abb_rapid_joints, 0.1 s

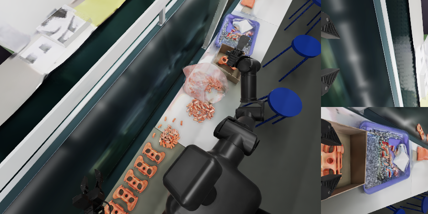R joints 14 -43 -63 -90 -77 56 -58, 237 -857 145, 16 -72 -68, -98 -22 0, 59. L joints 47 51 35 -137 60 36 6, 412 330 104, 79 -20 -58, -25 -97 0, 59. Camera 164 23 1018, 22 -26 -94, -75 -66 0
T_ROB_R: MoveAbsJ [13.8,-42.8,-62.9,-90.4,-77.1,55.7,-57.7], vmax, fine, tool0;
T_ROB_R: g_MoveTo 58.9;
T_ROB_L: MoveAbsJ [47.0,50.7,34.7,-137.2,60.1,36.5,5.8], vmax, fine, tool0;
T_ROB_L: g_MoveTo 58.8;

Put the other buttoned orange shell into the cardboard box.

T_ROB_R: MoveAbsJ [13.9,-40.8,-64.9,-94.9,-79.9,58.0,-61.8], vmax, fine, tool0;
T_ROB_R: g_MoveTo 60.0;
T_ROB_L: g_MoveTo 59.7;
